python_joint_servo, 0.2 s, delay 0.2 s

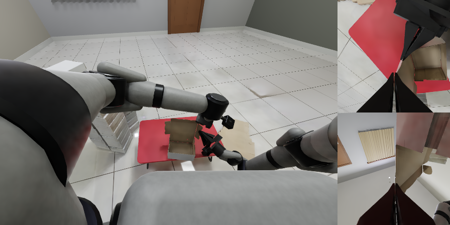R joints -37 32 -112 -55 -134 90 -25, 418 -110 134, 75 64 20, -66 75 5, 1. L joints -67 10 -85 -108 -17 65 -61, 427 -107 200, 25 -2 -97, -86 46 -24, 2. Torso joints 125. Base. Camera 63 60 641, 70 -1 -71, -1 -100 0
right.servo_j([-0.643, 0.566, -1.958, -0.952, -2.341, 1.563, -0.434])
right.gripper.move(0.001)
left.servo_j([-1.163, 0.167, -1.478, -1.879, -0.298, 1.143, -1.064])
left.gripper.move(0.002)
torso.move(0.125)
base.move(0.000, 0.000, 0.000)

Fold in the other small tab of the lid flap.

right.servo_j([-0.643, 0.566, -1.958, -0.952, -2.342, 1.563, -0.431])
right.gripper.move(0.000)
left.servo_j([-1.271, 0.229, -1.543, -1.885, -0.326, 0.835, -1.090])
left.gripper.move(0.000)
